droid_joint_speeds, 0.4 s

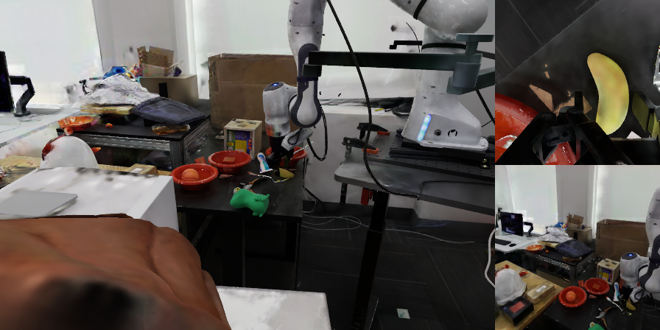R joints 13 57 -11 -122 -24 174 46, 465 -3 24, -6 -20 -98, 29 94 -21, 53. Camera 5 1104 558, 45 -80 -39, -87 -49 0

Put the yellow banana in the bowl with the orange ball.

[0.00, 0.00, 0.00, 0.00, 0.02, 0.00, -0.02, 0.40]
